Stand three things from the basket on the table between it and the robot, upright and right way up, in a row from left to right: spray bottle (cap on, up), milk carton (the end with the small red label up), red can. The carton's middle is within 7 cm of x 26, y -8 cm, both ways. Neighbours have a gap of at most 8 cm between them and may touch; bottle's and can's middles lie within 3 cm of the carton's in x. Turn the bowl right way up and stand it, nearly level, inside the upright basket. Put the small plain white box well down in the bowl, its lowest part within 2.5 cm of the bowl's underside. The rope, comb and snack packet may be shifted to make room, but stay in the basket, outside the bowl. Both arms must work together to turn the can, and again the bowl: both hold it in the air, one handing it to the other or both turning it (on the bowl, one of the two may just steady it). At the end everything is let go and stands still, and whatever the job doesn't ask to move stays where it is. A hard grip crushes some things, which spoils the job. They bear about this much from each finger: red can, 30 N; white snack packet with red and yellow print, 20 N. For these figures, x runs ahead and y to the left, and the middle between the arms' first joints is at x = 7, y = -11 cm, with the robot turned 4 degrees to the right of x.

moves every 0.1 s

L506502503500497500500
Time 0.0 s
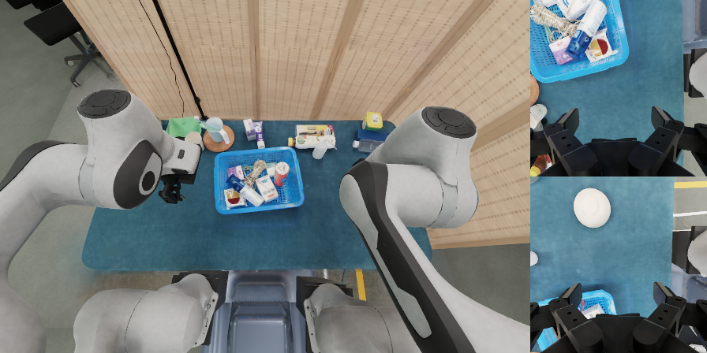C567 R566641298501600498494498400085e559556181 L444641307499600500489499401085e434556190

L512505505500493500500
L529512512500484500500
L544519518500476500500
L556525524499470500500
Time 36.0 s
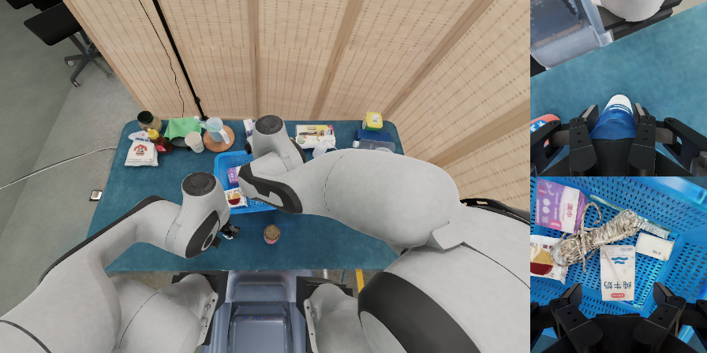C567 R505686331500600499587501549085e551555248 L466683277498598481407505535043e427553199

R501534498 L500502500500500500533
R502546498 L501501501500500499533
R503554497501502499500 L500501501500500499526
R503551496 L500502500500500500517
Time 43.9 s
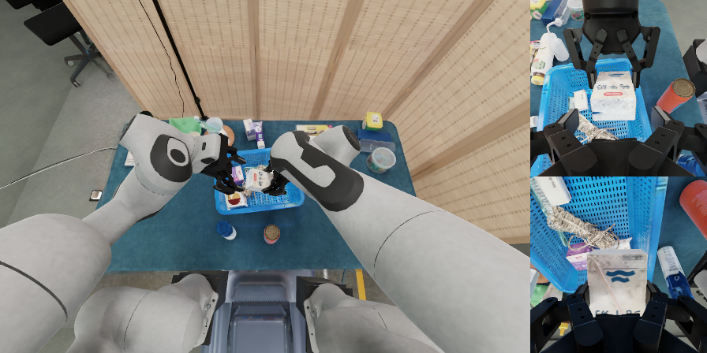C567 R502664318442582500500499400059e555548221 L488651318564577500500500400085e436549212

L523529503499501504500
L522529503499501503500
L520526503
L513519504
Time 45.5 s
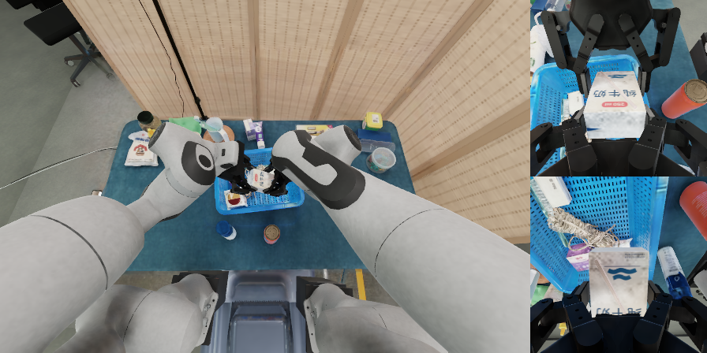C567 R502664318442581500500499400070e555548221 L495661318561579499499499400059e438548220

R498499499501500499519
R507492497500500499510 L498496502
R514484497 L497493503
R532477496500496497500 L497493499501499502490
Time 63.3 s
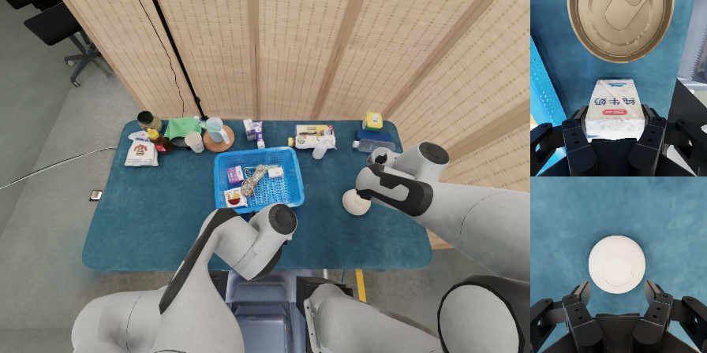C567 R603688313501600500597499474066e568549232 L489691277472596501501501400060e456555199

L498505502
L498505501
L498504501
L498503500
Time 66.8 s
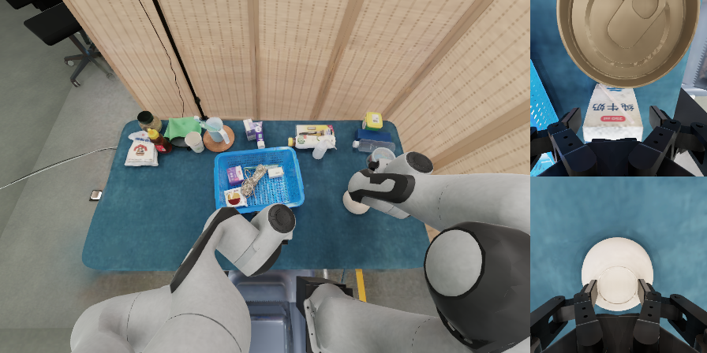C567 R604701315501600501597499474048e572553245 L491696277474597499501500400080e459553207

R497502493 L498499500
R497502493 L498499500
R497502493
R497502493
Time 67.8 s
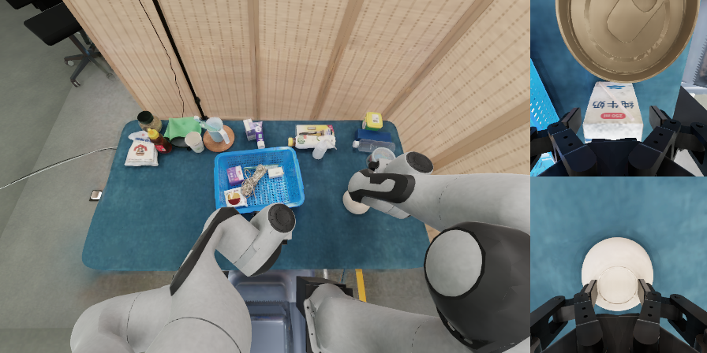C567 R604701315501600501597500474048e572553244 L490696277474596499501499400080e459554205

R497474493 L501465500
R498457495 L502447500
R499439498 L503433503502501496500
R501426501 L503426506504502493500
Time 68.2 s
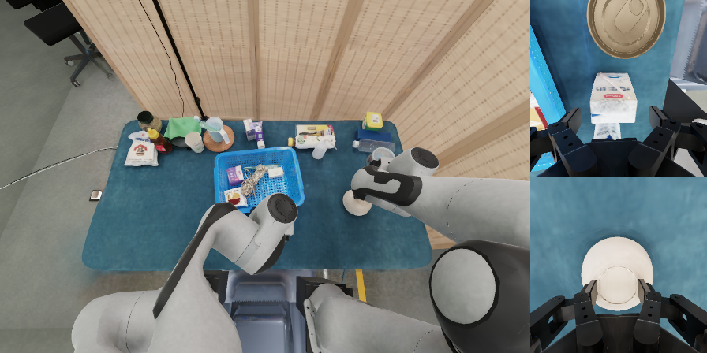C567 R602694313498600498597501475048e570551238 L490683277475597496502496400080e455556195

R497423502503501500490 L502431513503502486500
R492426501503502502490 L501438518502502480500
R478436500502502508490 L498450523500502473500
R465445500501502513490 L495460527498502469500
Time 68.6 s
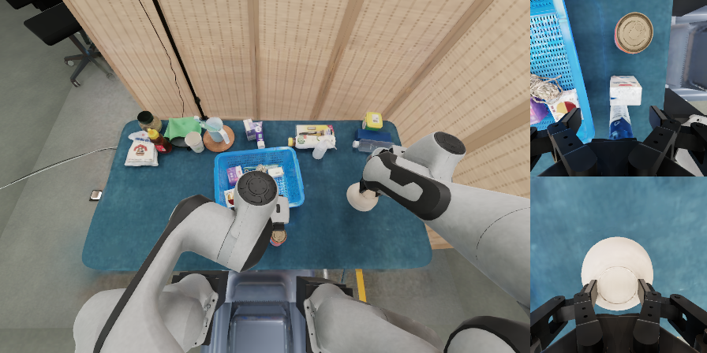C567 R598677313493600498597506475048e566548223 L491664284495600498499498400080e447561183

R447457502501501519490 L488474529497503466493
R437465504502500524490 L482484530496503466493
R430470504502500527490 L476494531496503466489
R428473504502500529490 L474499534496502466494
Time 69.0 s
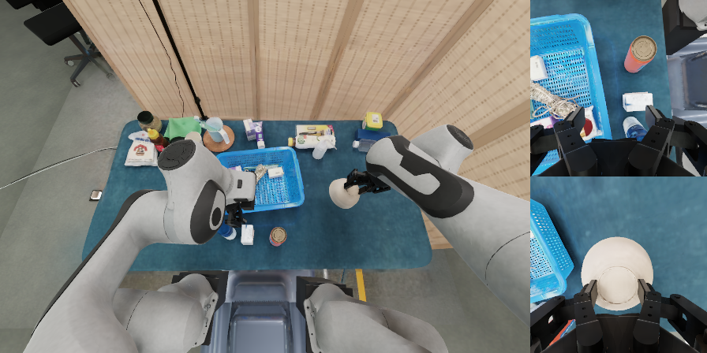C567 R578669313469595499592530474048e564548217 L486655293530595495494496400069e441558186

R428473504501500529490 L472503537496502466490
R428473505501500529490 L471505540495502466494
R428473505502500529490 L470506541494502467489
R428474506502500530490 L471504543493503467494
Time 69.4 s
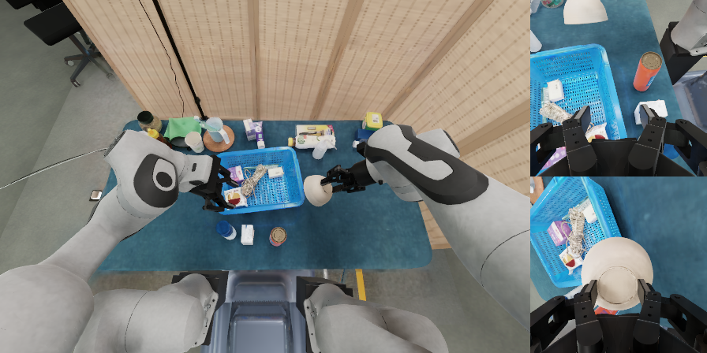C567 R554663314441581499578557474048e565548217 L478652303562578492490498400057e436553199

R429476505501500530490 L471504546493503467490
R429479504501500530490 L470505547492503467494
R430481504500500530490 L468508548492504467488
R429483503500500530490 L467510548492504467492
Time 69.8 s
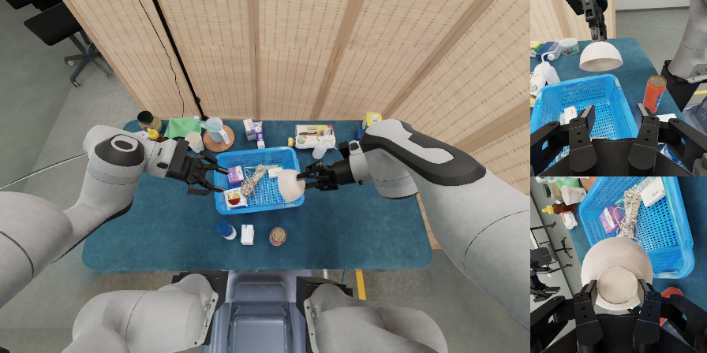C567 R531657315418558500556579474048e565548221 L471647314585551489487500401046e432549223

R429483503500500530490 L466513549492504468488
R429483503500500530490 L466515549492505468494
R429484503500500530490 L468517547491505469490
R428484504500499529490 L469519546491506469494
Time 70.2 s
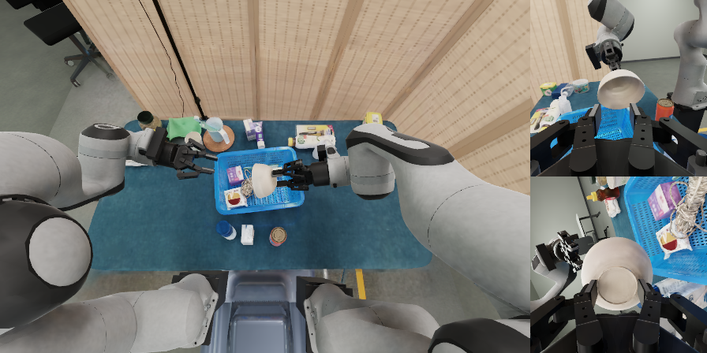C567 R508651316404529501528592474048e563549230 L462643326597518485484503401033e429553251

R434486504500499527490 L491522534492505478495
R440487504500499524490 L511525523493505487500
R456490505501499518490 L518524512494504495500
R470492507501499513490 L516518504495504499500
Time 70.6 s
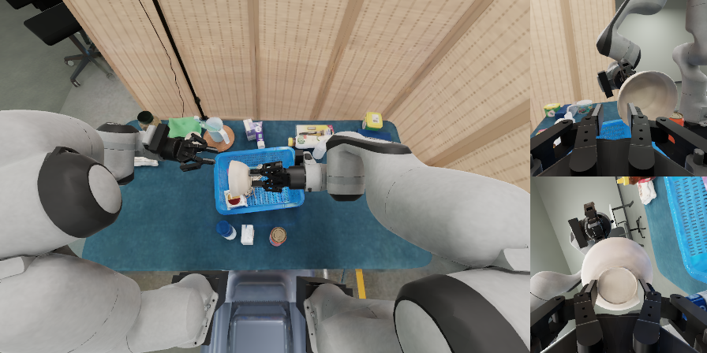C567 R490649315400506501506596473048e560551240 L463645334598500482482503402030e426560268

R485493507501499508490 L507514500495503501500
R494493507501499505490 L500514499495502502500
R498493506501499503490 L499516499495501503500
R499493505 L499517498495501503500
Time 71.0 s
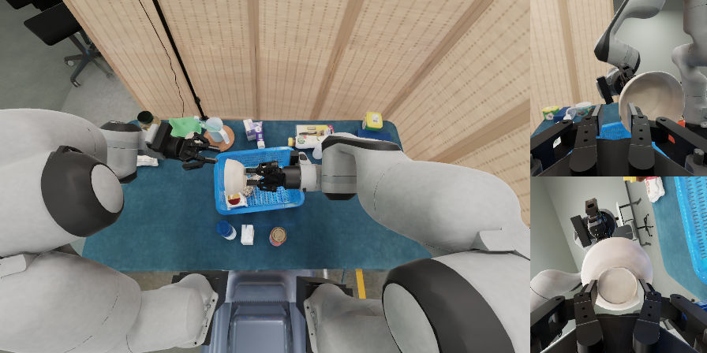C567 R488649316400502501502596474048e558552243 L464645334598500481481504402030e427561269

R499493504 L499516498495501503500
R500494503 L499514498495501503500
R500495503 L500511499496502503500
R501497502 L501506499498502502500
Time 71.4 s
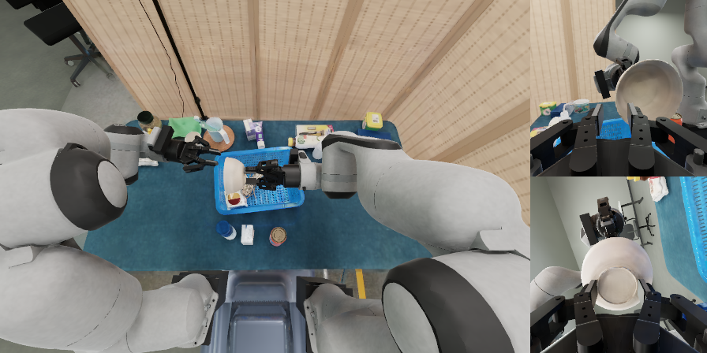C567 R487647317400501500500597475048e558552244 L463648333598500481481499402030e426562271

L501502501
hold
hold
hold
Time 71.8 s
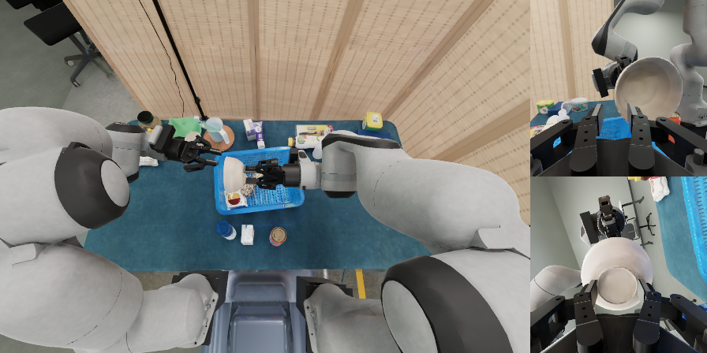C567 R487647317400500500500597475048e558552244 L464649334598501480480499402030e427563272

hold
hold
hold
hold
hold
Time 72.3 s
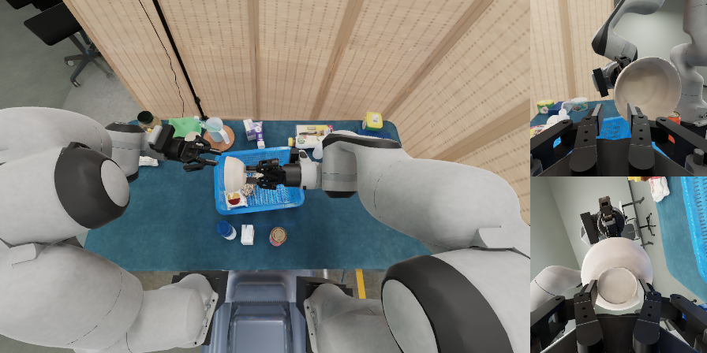C567 R488647317400500500500597475048e558552244 L464649334598501480480499402030e427563272

hold
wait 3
L509498497
L517497495
L528495493500500500500
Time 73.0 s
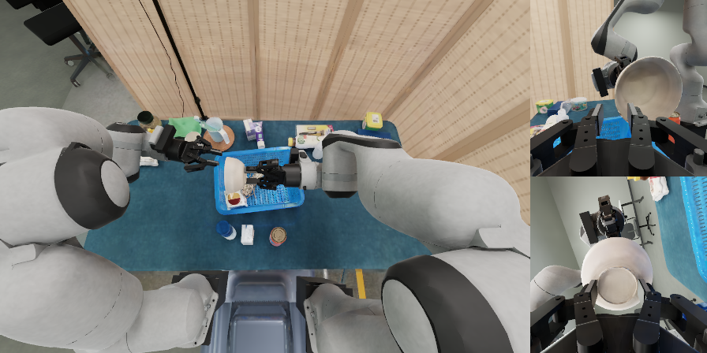C567 R488647317400500500500597474048e558552244 L465649333598501479479498402030e427562271

L536493492
L535491494
L531490495
L521491497
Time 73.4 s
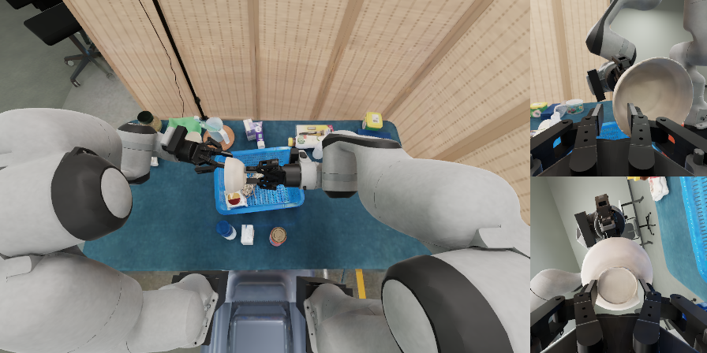C567 R488647317400500500500597474048e558552244 L474648331597502477477499403030e430560269

L514492498
L508493500
L505494501
L504495502500498500470
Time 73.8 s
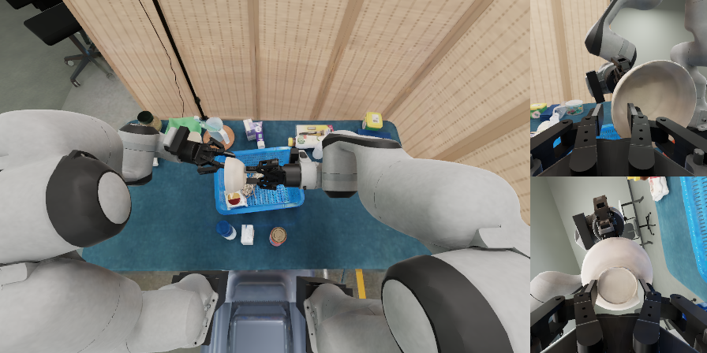C567 R488647317400500500500597474048e558552244 L476648330597502477477499403029e430560268

L504495502500498499470
L504495502499498499473
L504496501499498499482
L503497500499499500491
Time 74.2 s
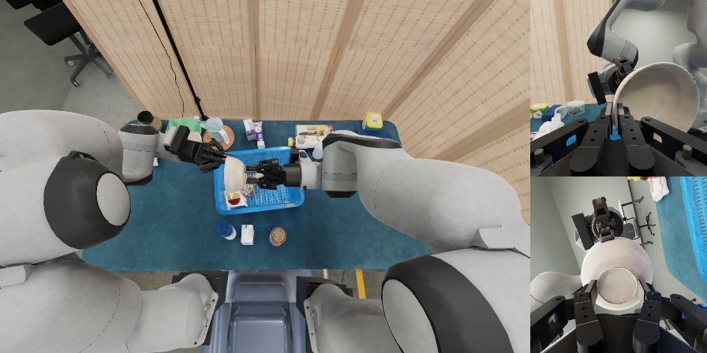C567 R488647317400500500500597474048e558552244 L476647331598501479479499402006e430559267

L502498500500499500494
L502498500500500500494
L502499500500500500494
R498501499500500500517
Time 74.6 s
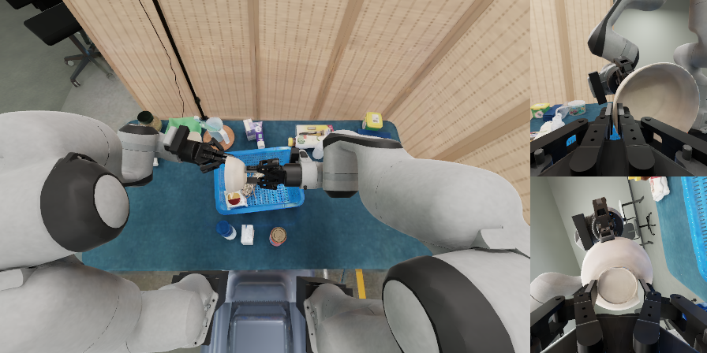C567 R488647317400500500500597474048e559552244 L476646331598502479479499402006e430559266

R498501499500500500517
R498501499500500499517
R498501499500500499511
R510501500 L497500501
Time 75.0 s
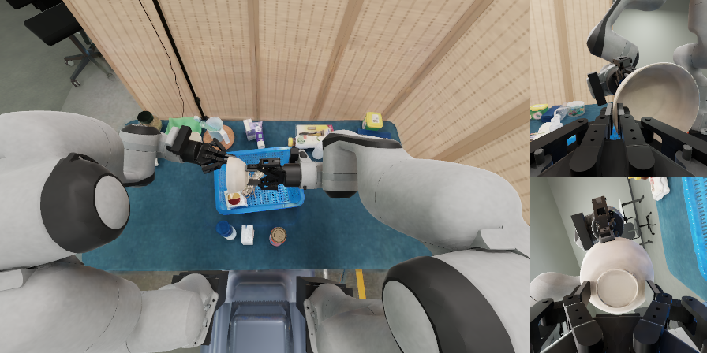C567 R488647317400500500500597474065e559552244 L478646331598501479479499402006e431559266

R522501500 L496500501
R536503503501500496500 L496500501
R548504506502500492500 L496500501
R542506512505499484500 L496500501
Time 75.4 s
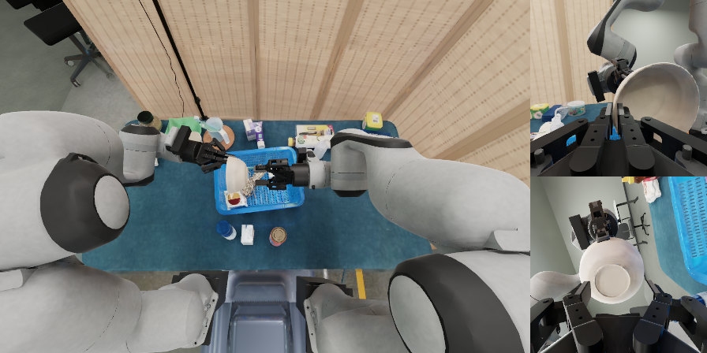C567 R496649317400505499506597475065e560552243 L477647331598502479479499402006e431559266

R531509517508497477500 L497499501
R519512521510496470500 L497501501500500503494
R511513522511496467500 L497502501500501507494
R508513522511496466500 L493506503500501516494
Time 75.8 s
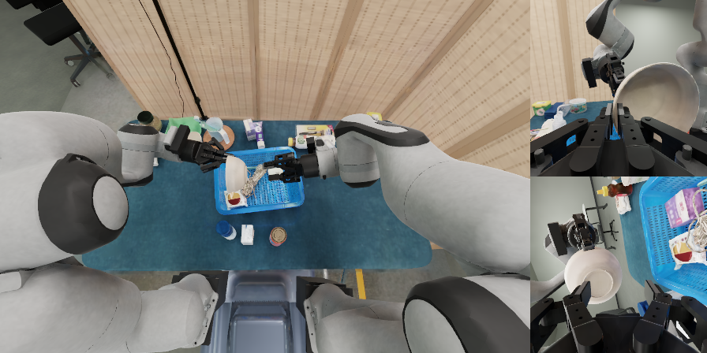C567 R504652322405532497532593484065e561550237 L476647332598505480481498402006e431558265

R507514522512496466500 L490509503500501525494
R508516522512495466500 L489510504501502532494
R509517522512495466500 L489509503501502536494
R510518523511496466500 L490508503501502537494
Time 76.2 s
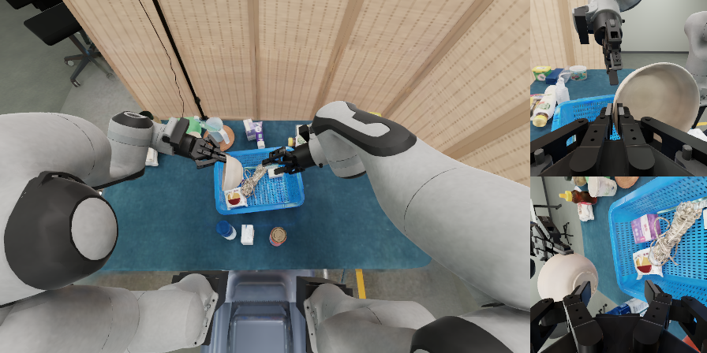C567 R506656328422563497563578496065e560549232 L471651334592534481483492402006e432554257

R510517524511496466500 L491510502501502538494
R510517524511496467500 L491512502500502537494
R510516525512496467500 L490514501500502537494
R510516525512496468500 L490515501500502537494
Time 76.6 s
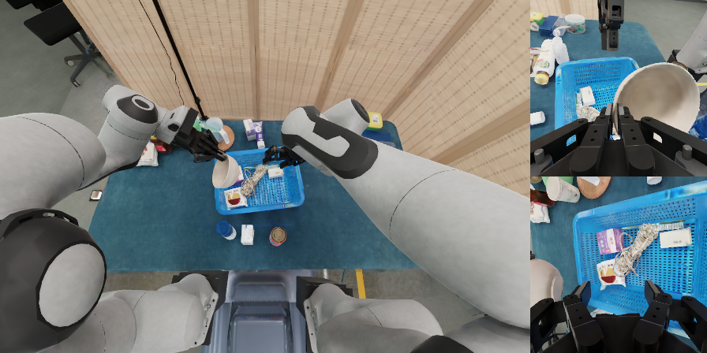C567 R510661334449586502586551507065e558549231 L468653337573566481487486402006e434551247

R510517525512496468500 L489516501500502537494
R510518526511496468500 L488516502500501537494
R509519527511495468500 L488516502500501537494
R507523527510496471500 L487516503500501537494
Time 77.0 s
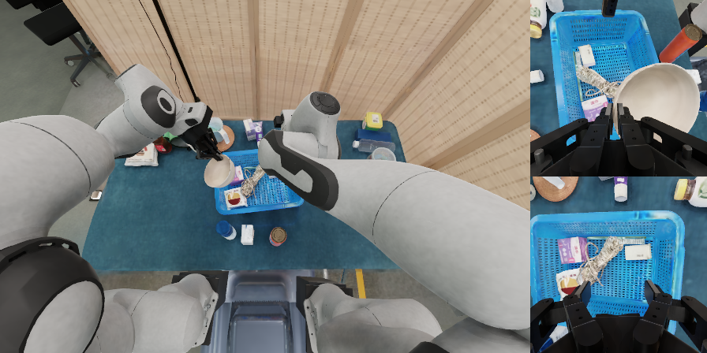C567 R514664339481598510597518515065e556549232 L463657338543588481493482402006e437550243

R505527527510496473500 L487516503500502537494
R503535524508497479505 L488514504500502535494
R501541521506497483505 L489513506500502532494
R499550517503498490508 L492509506500502524494
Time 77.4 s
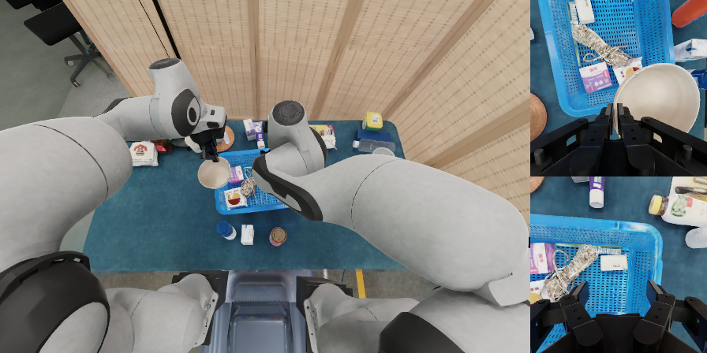C567 R517671343504598518598493519070e553551239 L459660338511598481500481402006e439549242

R497556514502498494500 L494508507499502518494
R496556511501499498506 L496508507499502510494
R497554510 L497508506498502506494
R497542508 L499507506498502503494
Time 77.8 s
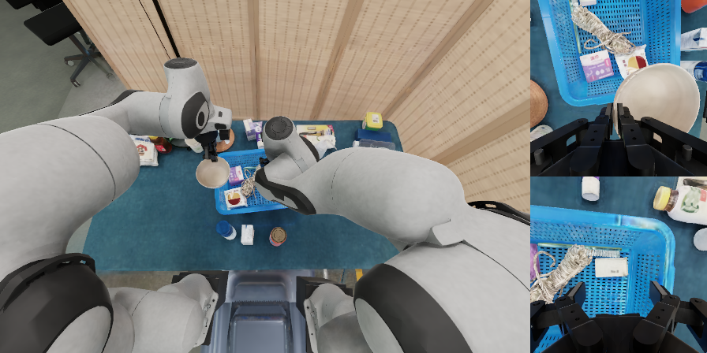C567 R517685344507598519598489519076e551555248 L458661339501598482502482402006e439549242

R497532508 L500506505498502503494
R497520508 L500506505498502503494
R497511508 L500506505498503502494
R497507507 L501506504498503502494
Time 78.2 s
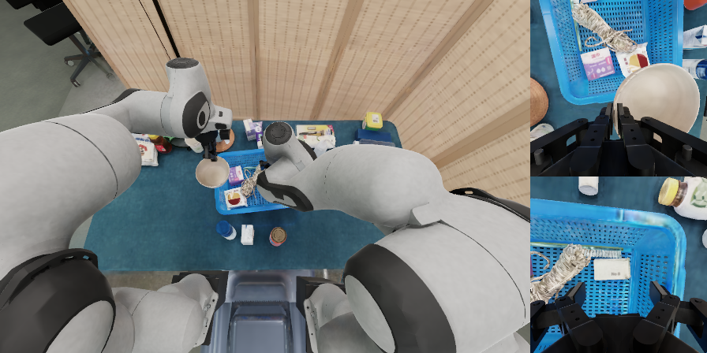C567 R517690345507598518598490519076e550557252 L457662340500598481502481402006e440550243

R497506507 L502504502
R497506506 L502502501
R498507505
R498507504 L500497498
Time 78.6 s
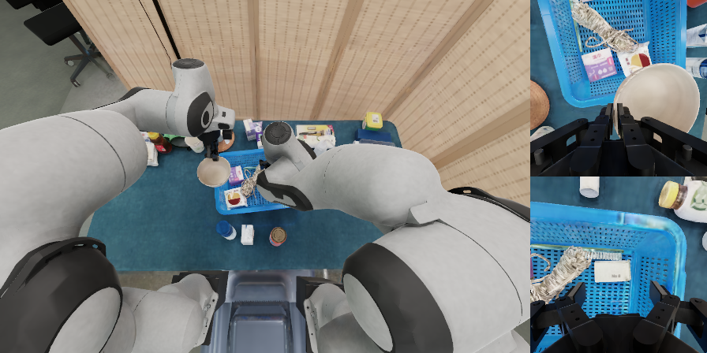C567 R516690346507598519598489519076e550557253 L458663341498598481501481402006e440550246

R499506503 L498497497
R499504502 L498497497
R499501502 L498498497
L498498497
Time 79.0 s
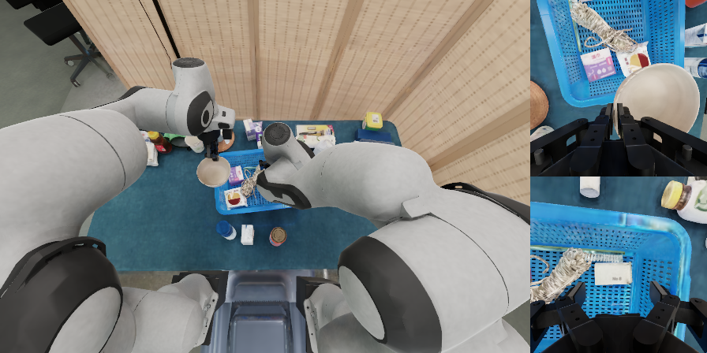C567 R516692346507598519597489520076e549558254 L458663341498598480501480402006e440550246

R500498500 L499498498
R500498499 L499498498
R501499498 L499498498
R501499498 L499499498
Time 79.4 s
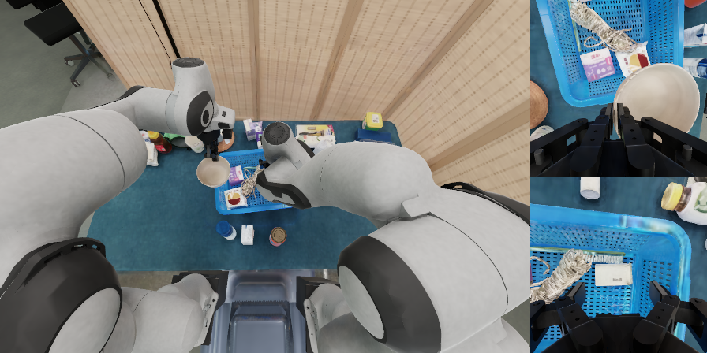C567 R516692347507598519597489520076e549558254 L458663341498598480501480402006e440550246

R501499498 L499499498
R501499498 L499500498
R501499498 L499501498
R501499498 L499502498
R501499498 L499502499
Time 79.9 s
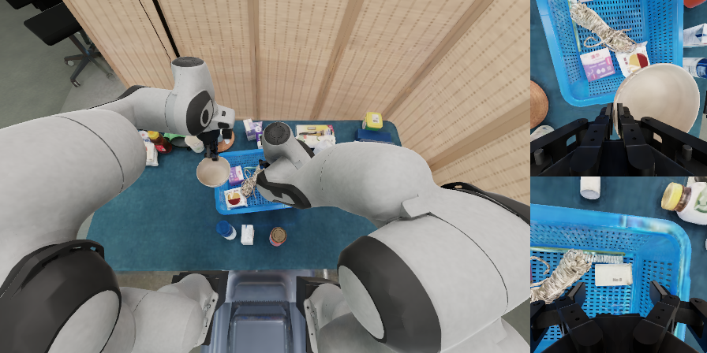C567 R516692347507598519597489520076e549558254 L458662340498598480501480402006e440550245

R501499498 L499502499
R501499498
R501499498
R501499498
R501499498
R501499498
R501504498
R501510499
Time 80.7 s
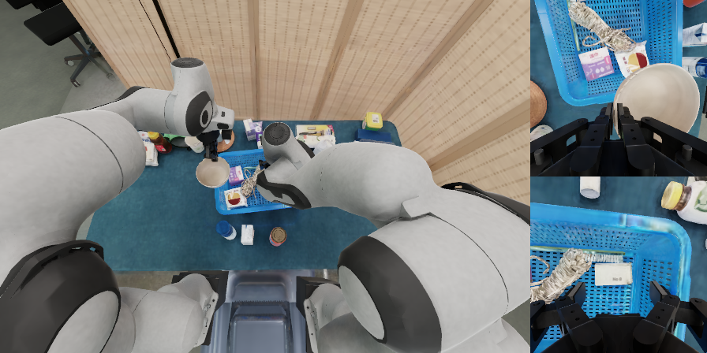C567 R516692346507598519597489520076e549558255 L458662340498598480501480402006e440550245

R501526500
R500540502
R498551503
R497556504
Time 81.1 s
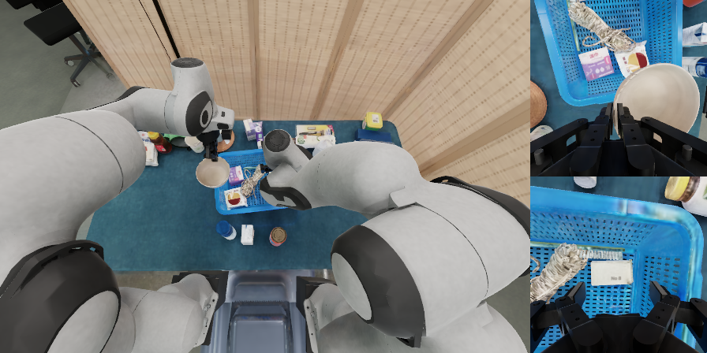C567 R517700345508598519597489520076e548560258 L458662340498598480501480402006e440550245

R496550506
R495541508
R495528511
R495519513
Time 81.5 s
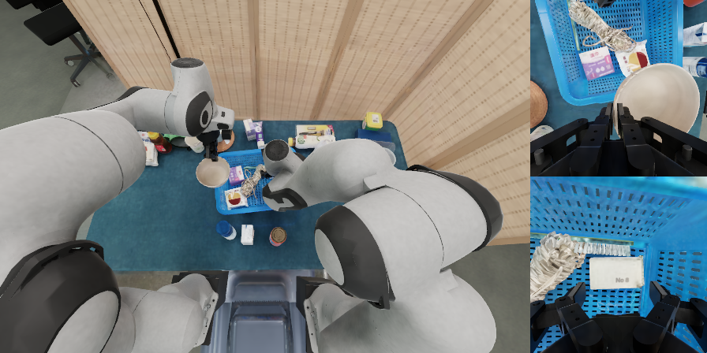C567 R517710344507598518597489520076e545565264 L458663340498598480500480402006e440550245

R496513513
R497509512
R497508511501500500460
R497508510501500500460
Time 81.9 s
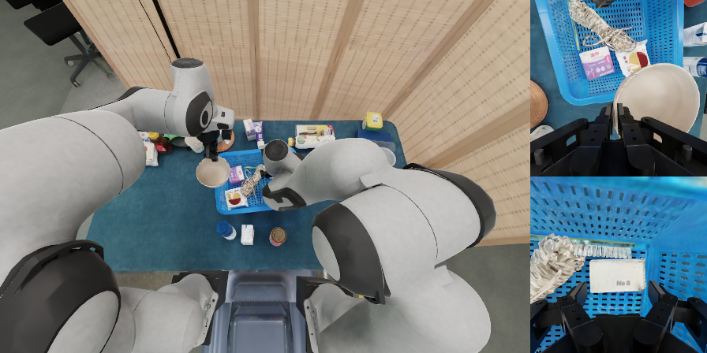C567 R517711344507598518597489520068e544566265 L458663340498598480500480402006e440550245

R497508510501500500460
R497507508501500500460
R497507506500499500460
R497507504500499500460
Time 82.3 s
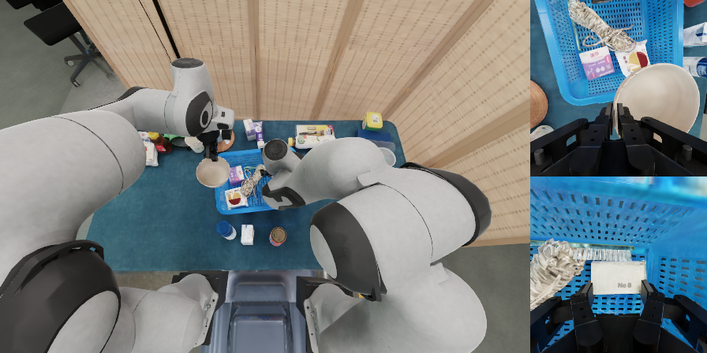C567 R517711346507598519597489520053e544566266 L458663340498598480500480402006e440550245

R498507504500500500460
R498507503
R498500502
R498493501
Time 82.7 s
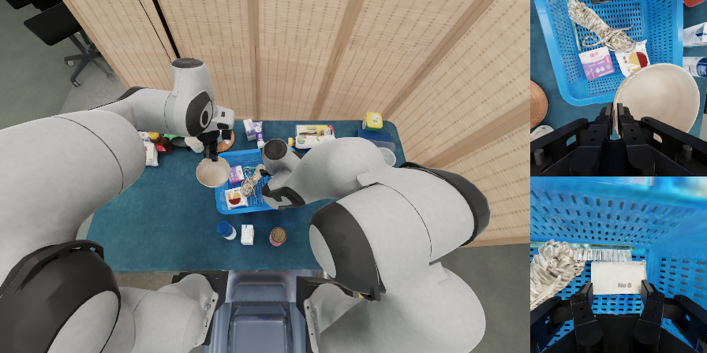C567 R516711346507598520597489520053e544566266 L458663340498598480500480402006e440550245

R498474499
R497456497
R497436494
R499420489
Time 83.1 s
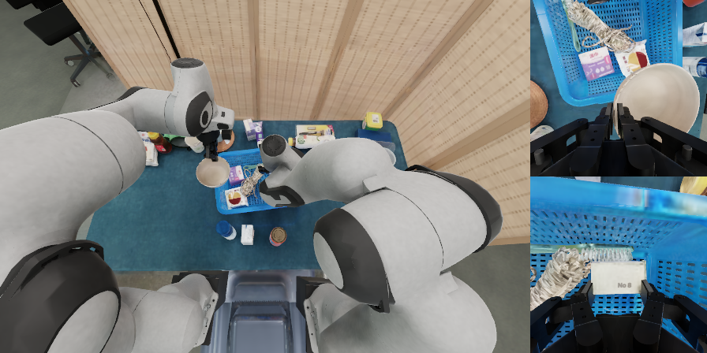C567 R514704348507598521598489519053e545563262 L458663340498598480500480402006e440550245

R505414485
R511415480
R525428474497498499490
R536442470496498499490
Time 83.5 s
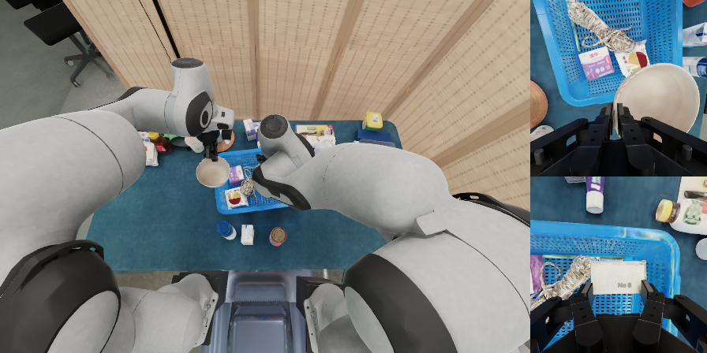C567 R515682348507597522598489518053e550555249 L458663340498598480500480402006e440550245

R553461466496498499490 L506501500
R565475464496499499490 L512501500
R576487462496499499490 L528504501
R582493461496499500490 L541507501
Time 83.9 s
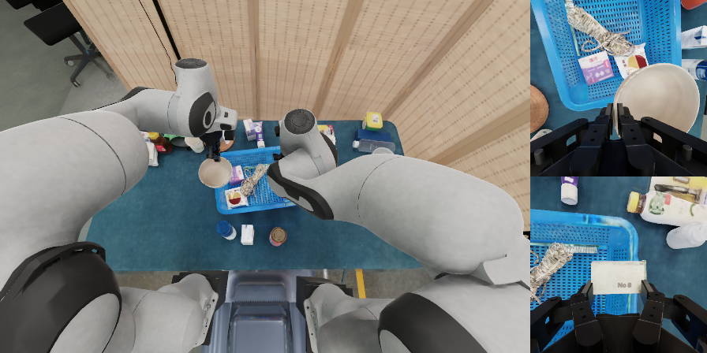C567 R532675344508598520598488518053e556551239 L461663340499598480499480402006e441550245

R584496461496498500490 L554509502
R582496463497498501490 L562511503
R573496466 L566512505499497501494
R564495468 L567512507499497501494
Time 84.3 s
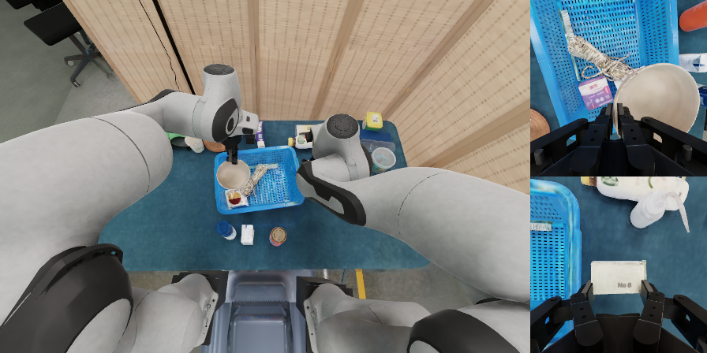C567 R556676338510598516598487518053e561549232 L478665338499598481498481402006e444551248

R545495472500497502490 L567512509499497501494
R530495476500497502490 L566512510499497501494
R513495481500497502490 L564514510499497501494
R503495484501498502490 L562515509499497501494
